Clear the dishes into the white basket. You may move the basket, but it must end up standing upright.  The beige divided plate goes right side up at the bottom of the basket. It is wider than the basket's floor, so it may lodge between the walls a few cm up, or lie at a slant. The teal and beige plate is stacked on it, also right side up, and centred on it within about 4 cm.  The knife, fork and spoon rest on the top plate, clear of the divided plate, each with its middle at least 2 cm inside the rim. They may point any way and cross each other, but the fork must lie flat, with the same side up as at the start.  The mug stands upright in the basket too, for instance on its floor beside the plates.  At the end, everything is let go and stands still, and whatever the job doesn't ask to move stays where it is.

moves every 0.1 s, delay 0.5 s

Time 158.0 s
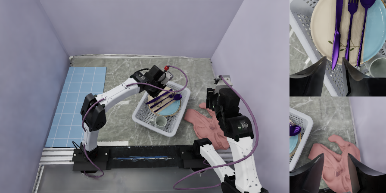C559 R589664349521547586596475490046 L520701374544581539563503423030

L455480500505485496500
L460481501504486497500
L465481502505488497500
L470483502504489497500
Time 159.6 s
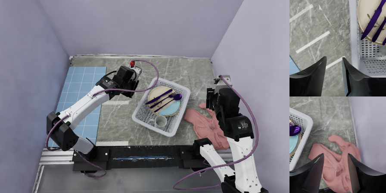C559 R589664349521547586596475490046 L486690370532576557587501450030

L490497500
L490497500
L492497500
L495496499
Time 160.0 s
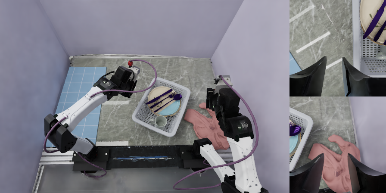C559 R589664349521547586596475490046 L484689370531575559588501452030

L498496499
L499497500
hold
hold
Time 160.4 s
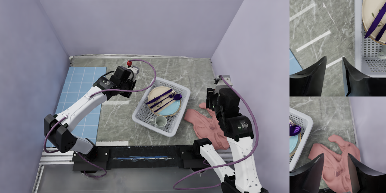C559 R589664349521547586596475490046 L483690370529576558588502453030

L501499501
L501499502
L501499502
L501499501
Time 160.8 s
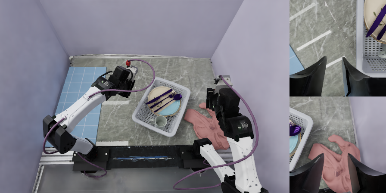C559 R589664349521547586596475490046 L482689370529576559589502454030

L501499501
L501499501
L501499501
L501499501
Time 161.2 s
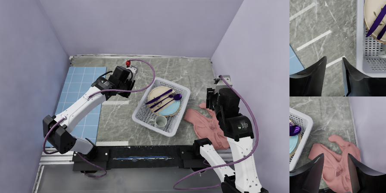C559 R589664349521547586596475490046 L481689370529576559589502454030

L501499501
L501499501
L501499501
L501499501
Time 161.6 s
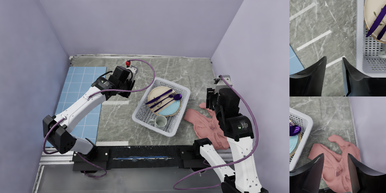C559 R589664349521547586596475490046 L481689370529576559589502454030

hold
hold
hold
hold
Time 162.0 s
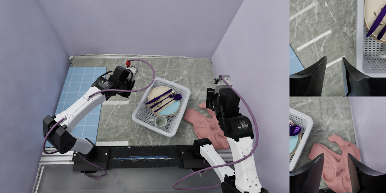C559 R589664349521547586596475490046 L481689370529576559589502454030

done
